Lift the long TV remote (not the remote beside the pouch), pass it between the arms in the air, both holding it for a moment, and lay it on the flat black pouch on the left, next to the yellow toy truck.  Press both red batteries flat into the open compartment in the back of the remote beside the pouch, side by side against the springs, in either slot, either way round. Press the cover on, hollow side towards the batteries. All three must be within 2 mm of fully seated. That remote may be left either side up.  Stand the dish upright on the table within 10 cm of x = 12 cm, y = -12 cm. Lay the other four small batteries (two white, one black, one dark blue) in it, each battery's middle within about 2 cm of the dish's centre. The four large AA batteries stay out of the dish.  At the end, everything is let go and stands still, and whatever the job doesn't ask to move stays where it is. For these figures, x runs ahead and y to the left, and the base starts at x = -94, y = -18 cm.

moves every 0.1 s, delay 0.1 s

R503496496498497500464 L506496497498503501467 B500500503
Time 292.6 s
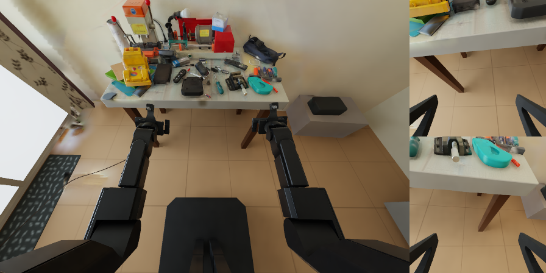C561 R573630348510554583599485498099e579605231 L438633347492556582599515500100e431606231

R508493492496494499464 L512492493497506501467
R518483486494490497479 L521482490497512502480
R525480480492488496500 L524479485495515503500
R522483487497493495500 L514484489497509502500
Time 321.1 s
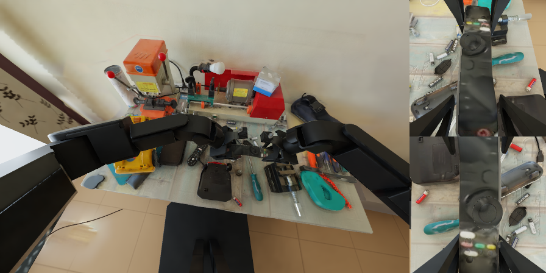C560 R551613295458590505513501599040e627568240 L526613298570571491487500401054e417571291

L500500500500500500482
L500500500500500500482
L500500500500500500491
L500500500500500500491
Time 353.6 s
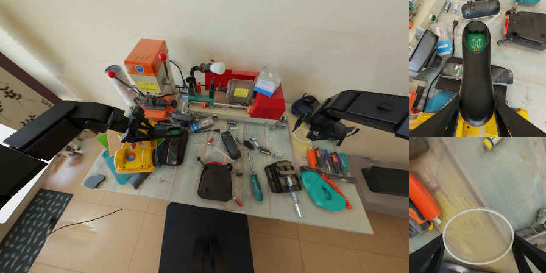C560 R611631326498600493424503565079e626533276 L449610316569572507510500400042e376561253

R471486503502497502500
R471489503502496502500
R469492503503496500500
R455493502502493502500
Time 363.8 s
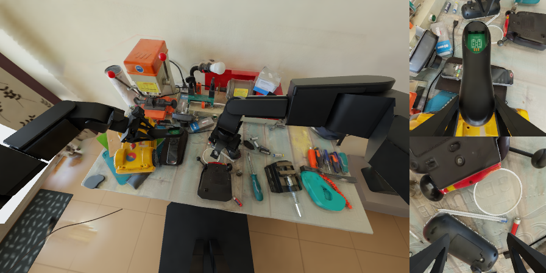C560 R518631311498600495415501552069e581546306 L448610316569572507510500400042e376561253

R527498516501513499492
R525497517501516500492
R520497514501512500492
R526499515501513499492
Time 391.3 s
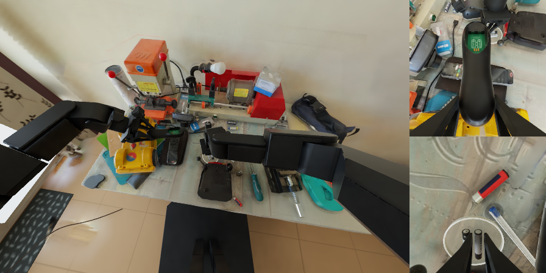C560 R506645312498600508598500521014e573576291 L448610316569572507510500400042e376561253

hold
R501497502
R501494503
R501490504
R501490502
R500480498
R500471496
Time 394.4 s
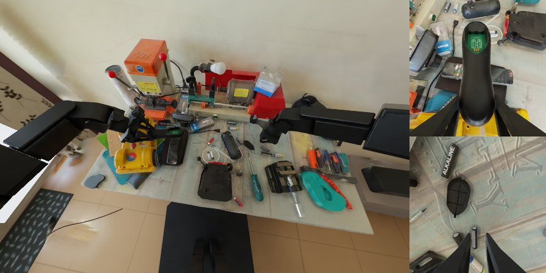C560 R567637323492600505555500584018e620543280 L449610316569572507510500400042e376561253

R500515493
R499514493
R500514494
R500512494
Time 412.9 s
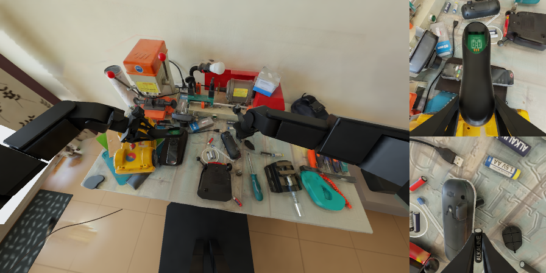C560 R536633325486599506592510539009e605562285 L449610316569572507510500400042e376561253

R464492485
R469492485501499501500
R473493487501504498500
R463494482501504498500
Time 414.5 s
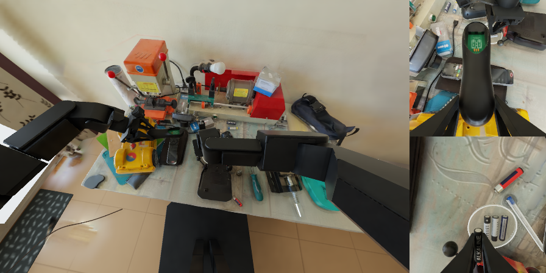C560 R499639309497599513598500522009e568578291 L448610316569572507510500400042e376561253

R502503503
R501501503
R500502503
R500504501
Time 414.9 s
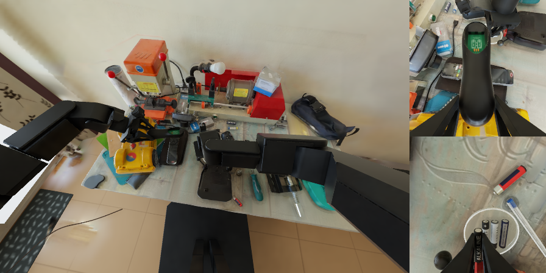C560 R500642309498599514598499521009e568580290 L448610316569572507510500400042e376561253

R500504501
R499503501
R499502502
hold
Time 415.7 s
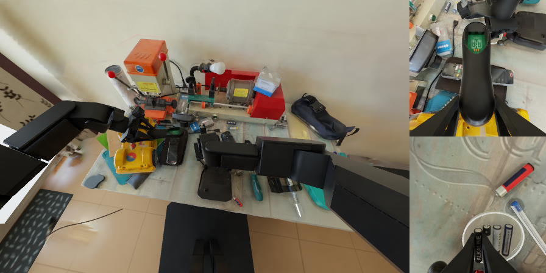C560 R500645309498599514598499521009e568582288 L448610316569572507510500400042e376561253

R501498501
R501498501
R501499501
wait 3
R499499500500500500514
R499499500500500500505
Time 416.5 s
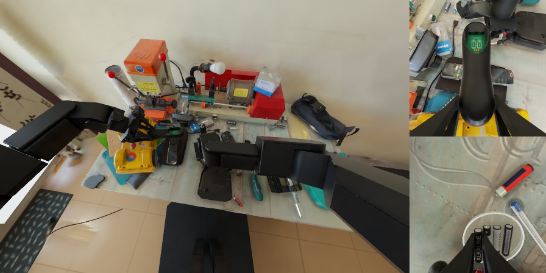C560 R500645309497599514598500521011e568582288 L448610316569572507510500400042e376561253

hold
hold
hold
hold
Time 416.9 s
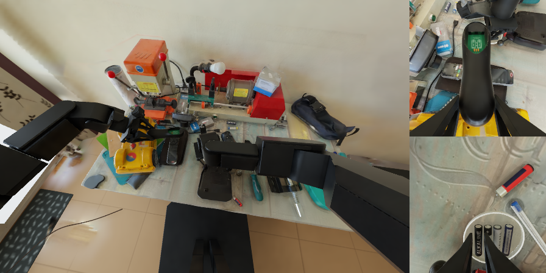C560 R500645309497599514598500521014e568582288 L448610316569572507510500400042e376561253

hold
R501497501
R501493502
R504494502498500500540
R507497502497499500540
R511500502498500499531
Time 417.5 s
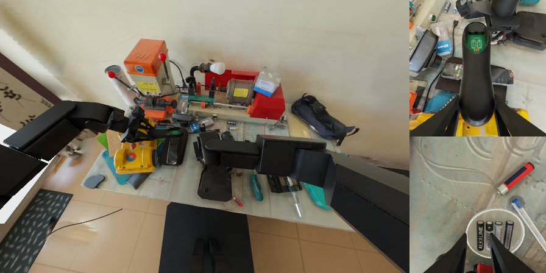C560 R499643308496599511598501522038e568581289 L448610316569572507510500400042e376561253

R514501503498501498512
R511501503497501498500
R510500504
R510501505499501499500
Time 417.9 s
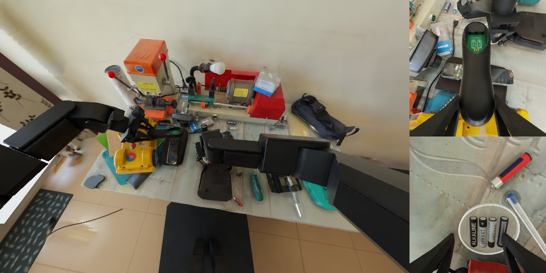C560 R502644307498600506598501522058e570580289 L448610316569572507510500400042e376561253

R510501505
R507500505
R505500505
R505500504
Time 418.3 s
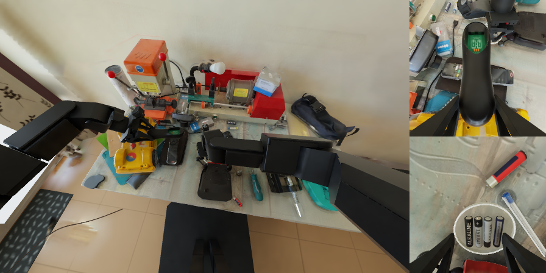C560 R503644307498600505598501522059e572580289 L448610316569572507510500400042e376561253

R504500504
R503500503
R501500502
hold
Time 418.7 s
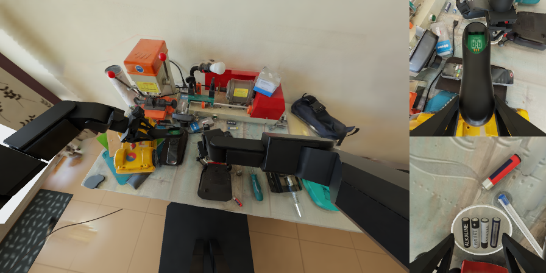C560 R504644308498600505598501521059e572579289 L448610316569572507510500400042e376561253

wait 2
R502503499
R504505499
R504507498
R503508497
R501509495
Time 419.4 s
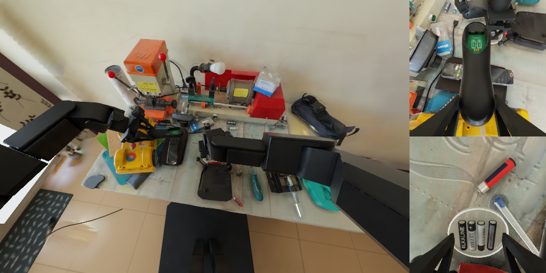C560 R505644309498600506598500521059e573579289 L448610316569572507510500400042e376561253

R501509493
R500508493
R500506494
R499505494498500500492
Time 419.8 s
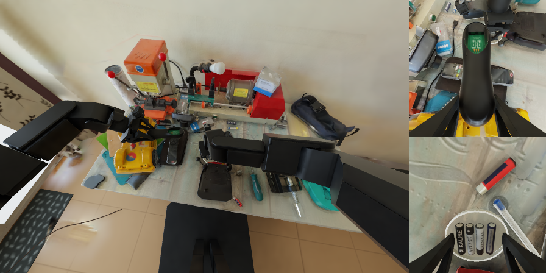C560 R505646309498600506598500521059e573580288 L448610316569572507510500400042e376561253

R499504493498500500492
R499504494499500500486
R499504494499500500491
R499503494
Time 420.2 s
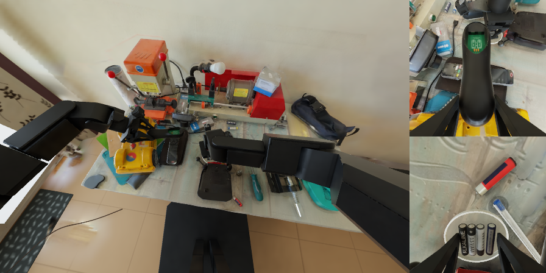C560 R506646309499600506598500521043e573580288 L448610316569572507510500400042e376561253

R499502497
R499501499
hold
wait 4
R499500499500500500513
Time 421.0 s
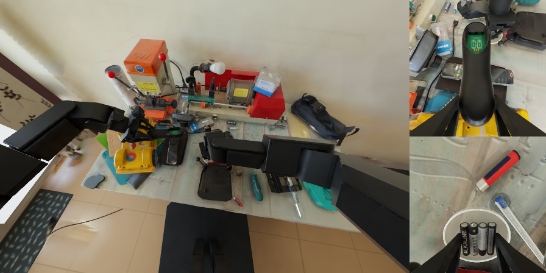C560 R506647308499600505598500521041e573580288 L448610316569572507510500400042e376561253

R500500499500500500513
R500500500500500500507
hold
hold
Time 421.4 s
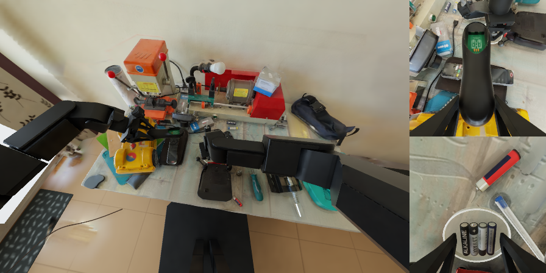C560 R506647308499600505598500521053e573580288 L448610316569572507510500400042e376561253

hold
R500497502
R500494503
R500490505
R499487505
R498475508
R498467509
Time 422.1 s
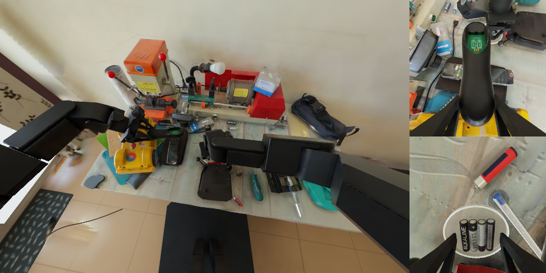C560 R506645307499600503598500520053e573579289 L448610316569572507510500400042e376561253

R499471513503491503492
R501481512503485505492
R507491508502484505485
R506493508502483505485e521483506
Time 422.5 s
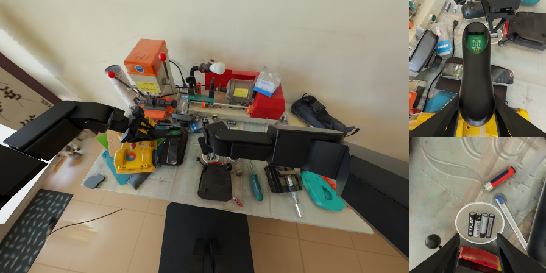C560 R505637309494600503594504535042e576574292 L448610316569572507510500400042e376561253

R504492510502484505485e518481507
R504490513503483505490
R504494509502483505495
R507496510502484505500
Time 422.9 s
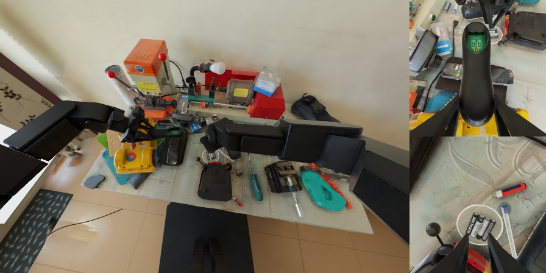C560 R504636311484599501580513558022e583569294 L448610316569572507510500400042e376561253

R507496512502484504500
R509497514503484504500
R508497514503484504500
R509498513502485503500
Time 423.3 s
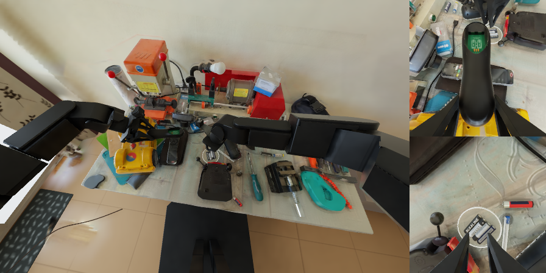C560 R503635312474597497560518578022e587565295 L448610316569572507510500400042e376561253

R509498514502485503500
R509498514502484504500
R509499515502484504500e504490504
R509499516503485503500e501491504
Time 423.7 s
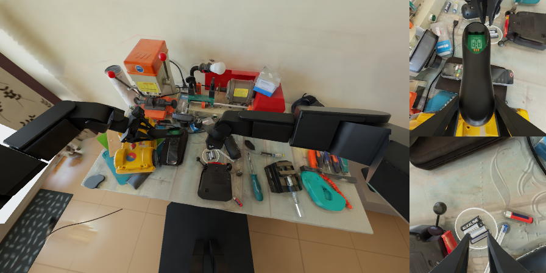C560 R504634313468594489534522591022e589560297 L448610316569572507510500400042e376561253

R507499517503486504500
R506497516503485504500
R506497517503484503500
R505498514503484503500
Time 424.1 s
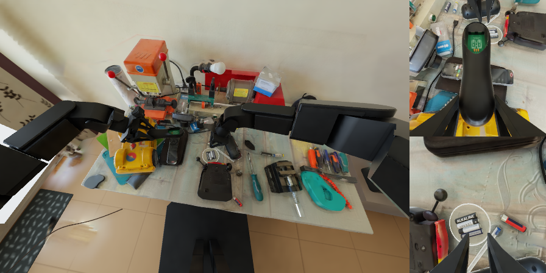C560 R506634315463591482509523597022e588557298 L448610316569572507510500400042e376561253

R500498514503483504500
R498497513503483505500
R499497515503484504500
R500497514502483504500
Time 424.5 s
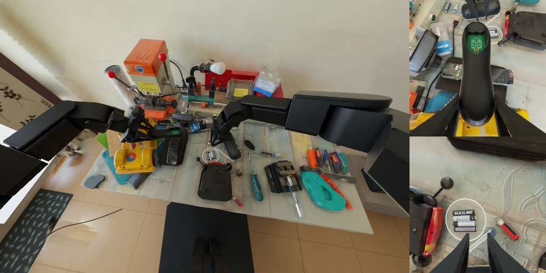C560 R507634317461588474482521596022e584554302 L448610316569572507510500400042e376561253

R500497515503483504500
R498496514503484504500
R498495513502484505500
R496494514502484505500
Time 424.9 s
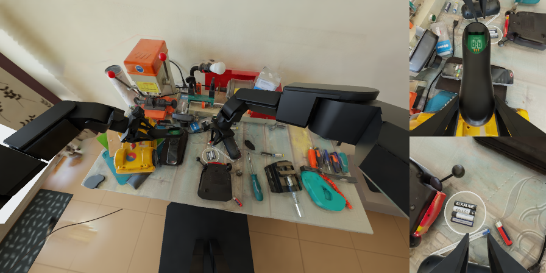C560 R508634318464586464455517588022e577551306 L448610316569572507510500400042e376561253

R494493514503484505500
R493492512503483506500
R495493509502482506500
R498496508502481504500
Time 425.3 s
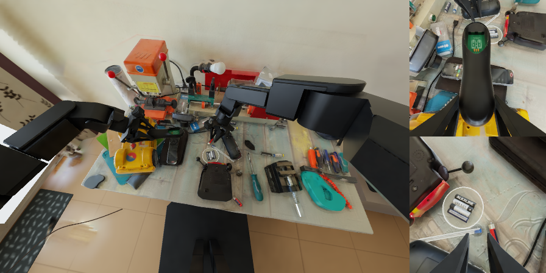C560 R508634321465583456434511574022e569548309 L448610316569572507510500400042e376561253

R499497507503481503500
R500498508503481503500
R501500509503482504500
R501503512503483503500
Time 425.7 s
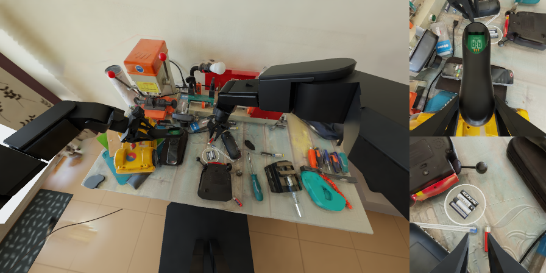C560 R507634322470580449416503554022e560542312 L448610316569572507510500400042e376561253

R500506513502491500500
R499508513503498498500
R498508511e492509498
R500508507
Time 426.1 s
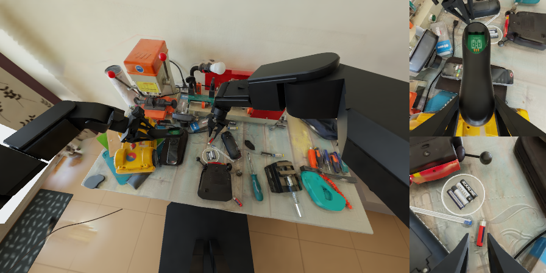C560 R508636327475582448410500544022e552541313 L448610316569572507510500400042e376561253

R494508502
R494506502
R494505504
R498507504
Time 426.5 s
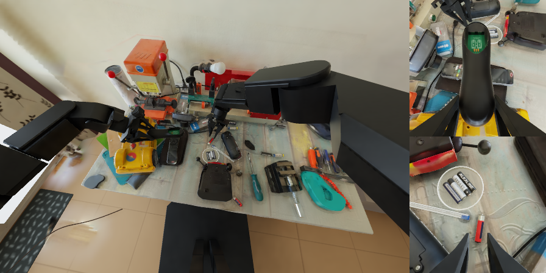C560 R507639328474581448411500545022e550544312 L448610316569572507510500400042e376561253

R499506502
R499503501
R498501500e500504499
R498501500e500504499
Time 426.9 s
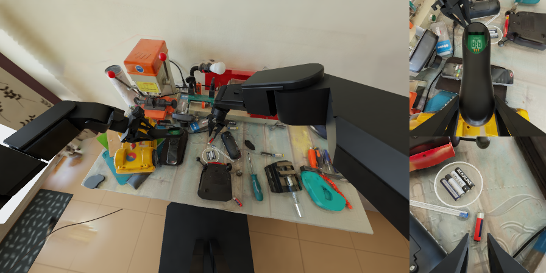C560 R508641329475582448411501545022e549546311 L448610316569572507510500400042e376561253

R494500498
R497499500
R498499501
R498499501
